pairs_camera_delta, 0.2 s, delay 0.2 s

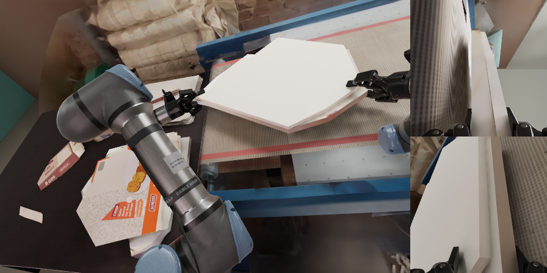R 480 -153 777, -38 -11 92, 81 44 38, 63. L -4 -175 1037, 90 -41 -11, -36 -60 -72, 39. Camera 899, -35 -59 -73

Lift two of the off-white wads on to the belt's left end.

R: position x=+3 y=+4 z=+3 rotation rx=-0.5 ry=+0.3 rz=+0.1 grip=+11 | L: position x=+4 y=+1 z=+3 rotation rx=+0.2 ry=+0.3 rz=+0.4 grip=+15
